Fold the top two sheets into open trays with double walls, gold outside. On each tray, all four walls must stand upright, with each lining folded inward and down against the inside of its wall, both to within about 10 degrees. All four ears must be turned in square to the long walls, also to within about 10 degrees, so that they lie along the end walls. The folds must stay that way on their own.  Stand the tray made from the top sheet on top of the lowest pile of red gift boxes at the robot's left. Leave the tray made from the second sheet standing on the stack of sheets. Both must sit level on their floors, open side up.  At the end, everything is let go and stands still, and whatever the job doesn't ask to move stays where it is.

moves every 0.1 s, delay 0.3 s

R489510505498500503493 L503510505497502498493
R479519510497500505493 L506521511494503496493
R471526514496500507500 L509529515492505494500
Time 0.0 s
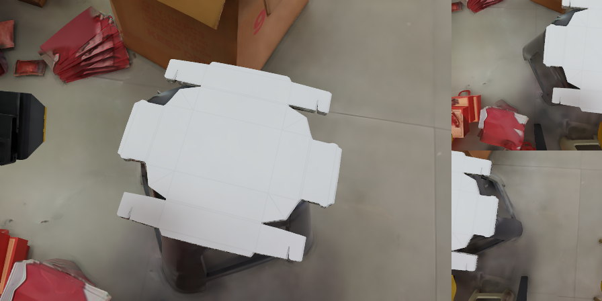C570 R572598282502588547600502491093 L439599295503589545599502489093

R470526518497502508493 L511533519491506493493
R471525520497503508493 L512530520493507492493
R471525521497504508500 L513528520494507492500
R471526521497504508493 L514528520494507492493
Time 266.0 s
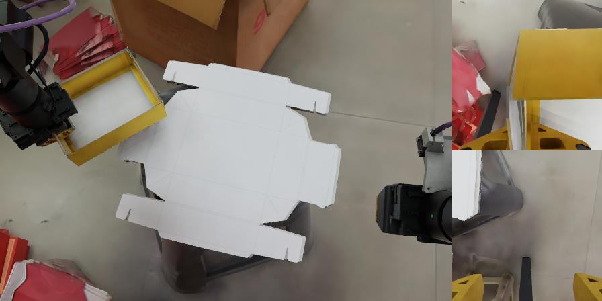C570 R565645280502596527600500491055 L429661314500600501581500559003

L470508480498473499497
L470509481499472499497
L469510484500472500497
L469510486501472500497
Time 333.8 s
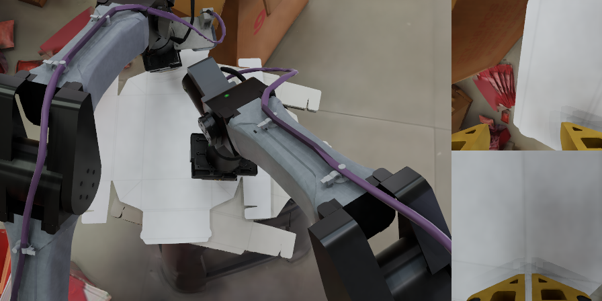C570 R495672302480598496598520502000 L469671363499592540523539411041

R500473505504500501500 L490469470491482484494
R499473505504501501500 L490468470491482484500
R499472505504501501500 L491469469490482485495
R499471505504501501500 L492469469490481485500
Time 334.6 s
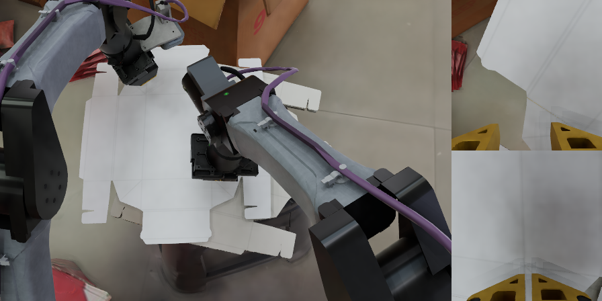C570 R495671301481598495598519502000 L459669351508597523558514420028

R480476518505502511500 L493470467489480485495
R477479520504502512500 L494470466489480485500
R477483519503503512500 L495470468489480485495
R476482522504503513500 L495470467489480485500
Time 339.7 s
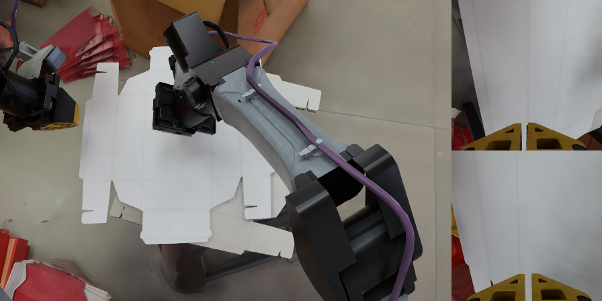C570 R471662322444583505583556502000 L438660320553585499584447505000

R486552487491499494500 L495511496505502474500
R501550490492501494500 L497509494504502473500
R504546495494501495500 L497508493504502473500
R504548496495501496500 L496513494503502479500
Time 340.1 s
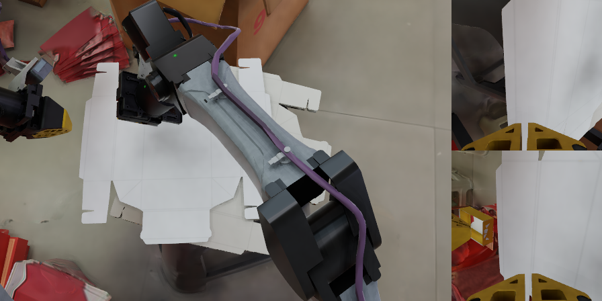C570 R457662322442581503581558506000 L431669321569572501572431506000

R503551497496501496500 L496517492502502486500
R502550498496501497500 L501519492500502491500
R501545500497501497500 L504518494500501494500
R501540501497501498500 L506515495500501495500
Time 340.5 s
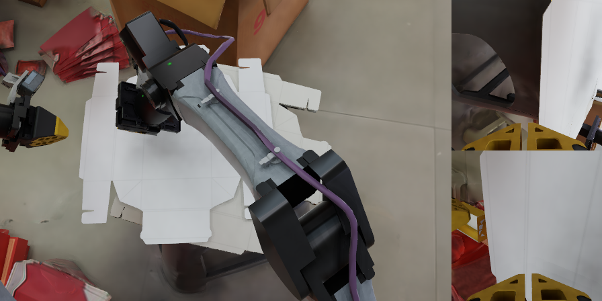C570 R458666320443582501582556505000 L427677321582558503557418504000

R501536500498500498500 L508511497501500497500
R501534499497500498500 L511509498
R502535499497500497500 L510506498
R502534499497501497500 L512503497
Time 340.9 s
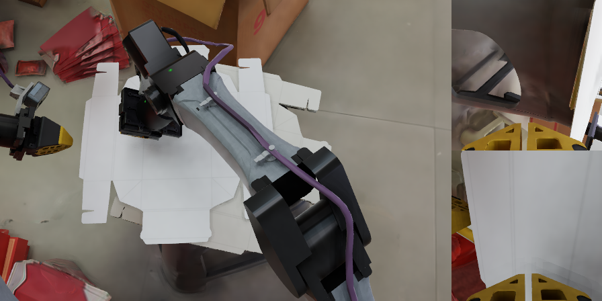C570 R458669321443582501582556504000 L427683320584555501555416504000

R502534499497501497500 L514500499
R502529498497500497500 L516498498
R502520498 L517496499
R501510499 L515494499
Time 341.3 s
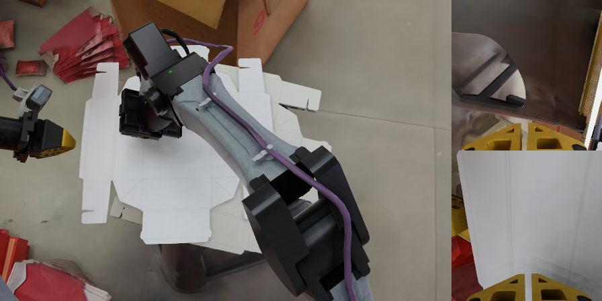C570 R458673321444583501583556504000 L428685320584555503555416503000

R502510499 L513492500
R502510499 L510490501
R501509499 L507488502
R502509499 L505487502
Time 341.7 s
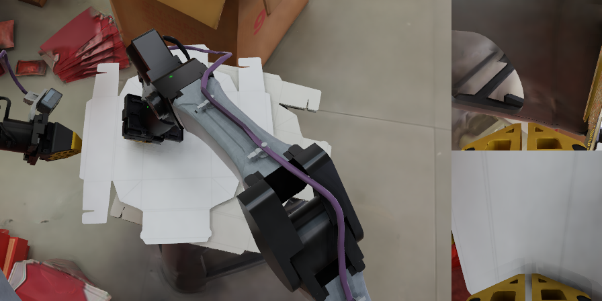C570 R458675320444583500583556503000 L432687319584554501554416504000

R502509499 L504486501
R501509499 L504486501
R502509499 L504486501
R502509499 L503487502
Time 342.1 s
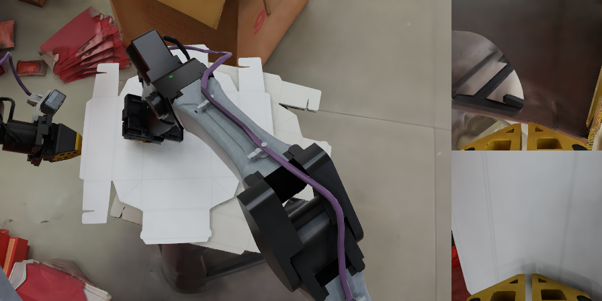C570 R458675321444583500583556503000 L433688319584554501554416504000

R502509499 L502489503
R502509499 L501494502
R502509499 L501499499
R502509499 L501502498
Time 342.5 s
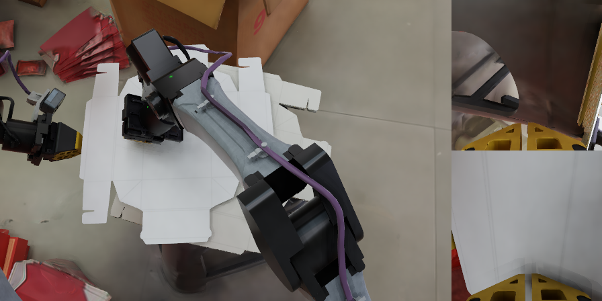C570 R458675321444583500583556503000 L434685320584554503554416503000

R502509499 L501502498
R502509499 L500501500
R502509499 L511500501
R502509499 L522499502
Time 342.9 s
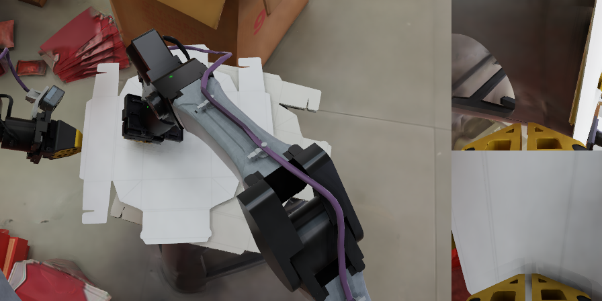C570 R458675321444583500583556503000 L434684319585553503553415504000

R502509499 L518489502
R502509498 L509479504
R502509498 L506473504
R503508498 L506471502
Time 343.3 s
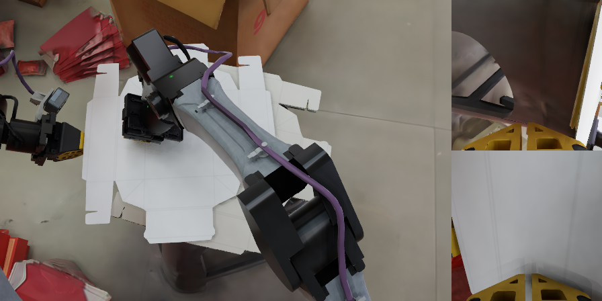C570 R458675321443583500582556503000 L437684319584554503554416504000

R503508498 L508470499497501497500
R503508498 L510468498497500497500
R502508498 L513468499497500497500
R502508498 L516468499497500497500
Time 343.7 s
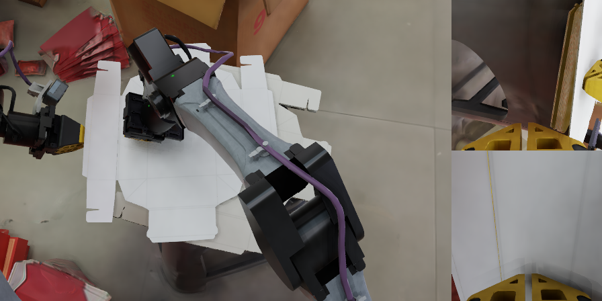C570 R458675321443582500582557503000 L437678320583556504556417501000

R502508498 L521472498496500497500
R503508498 L524478496495499496500
R503508498 L519485495495499496500
R503508498 L517491497496499497500
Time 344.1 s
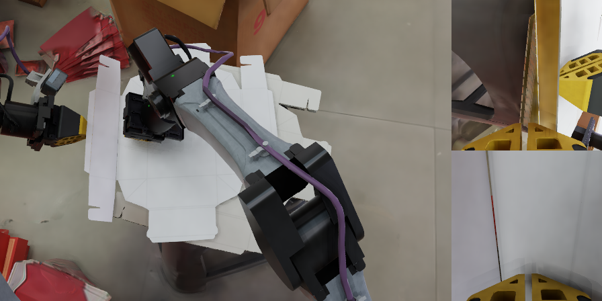C570 R458675321443582500582557503000 L441670322583556504556417499000

R503508498 L514495499497499498500
R503508498 L514496500
R502508498 L511497502
R502508498 L509498503
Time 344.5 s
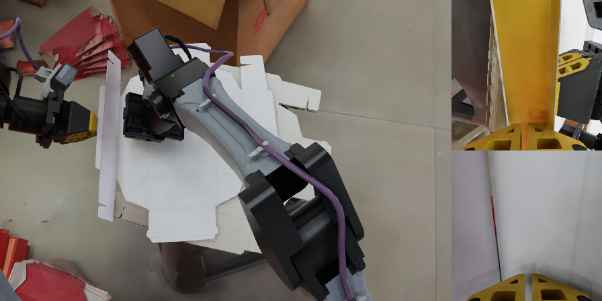C570 R458675321443582500582557503000 L446667320584554502554416503000

R502508498 L508499503
R503508498 L508500503
R503508498 L509501504
R503508498 L508501504
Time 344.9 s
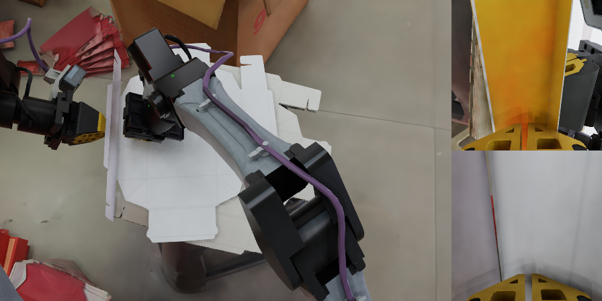C570 R458675321443582500582557503000 L450667320585553501553416505000

R503508498 L506500504
R502508498 L503500504
R502508498 L501499504
R502508498 L501499503
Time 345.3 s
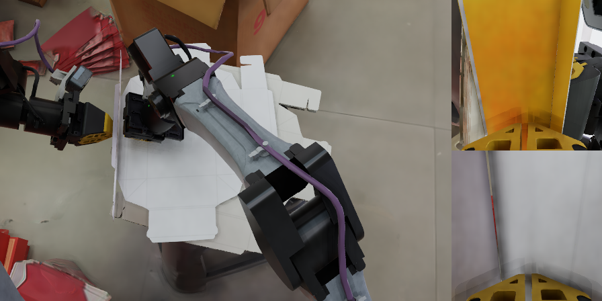C570 R458675321443582500582557503000 L452667320585553501553416505000

R503508498 L501499503
R503508498 L501499503
R503508498 L501499503
R503508498 L500499502
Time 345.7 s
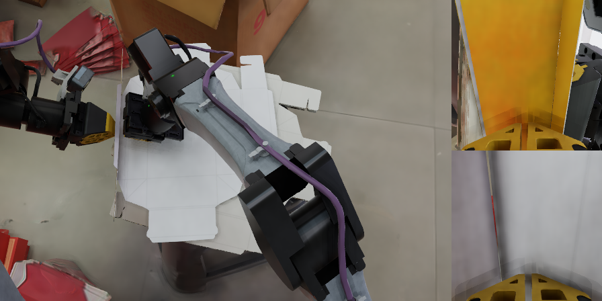C570 R458675321443582500582557503000 L452668320584553501553416505000

R503508498
R503508498
R502508498
R505494498 L494500503
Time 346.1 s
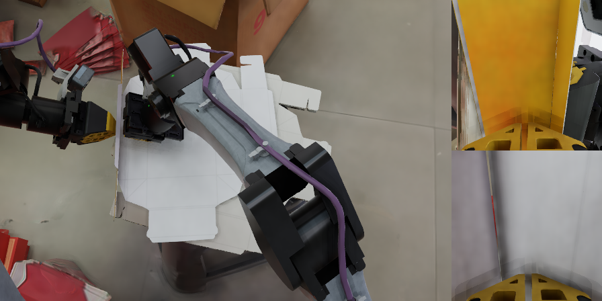C570 R458675321443582500582557503000 L453667320585553502553416504000

R508479498 L488502505
R510467498 L484503507
R522468499501500492500 L479507507
R535470502504500487500 L476515503496500499500
R547472506507500482500 L479529497493500498500
R555470508508500479500 L485539491492501498500
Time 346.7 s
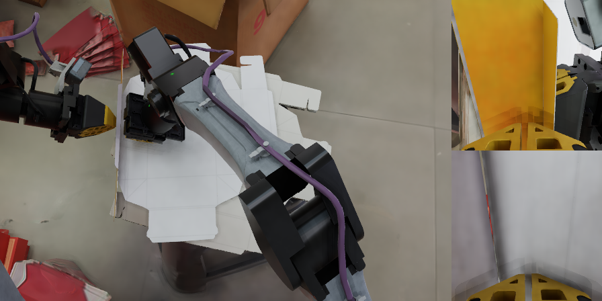C570 R460675320447585498585553501000 L451665324584554505554416498000

R562470508509500476500 L491541489492502499500
R565470507509500474500 L492540490493502499500
R550471504507499480500 L493538492495502500500
R534471500505499487500 L492538494496502501500
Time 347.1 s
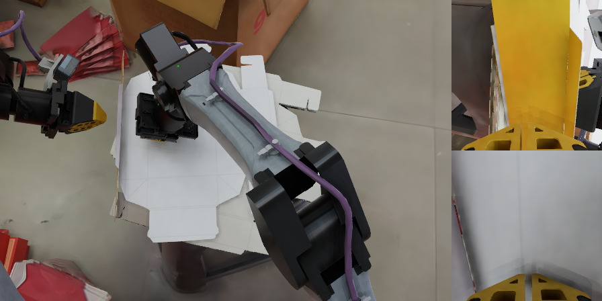C570 R470675322460591501591540503000 L446670326585553505553415500000

R520477498504498493500 L493535495497501501500
R515484497503499495500 L494532496
R514489497503499496500 L495529496
R513494498503499496500 L496528495497501501500
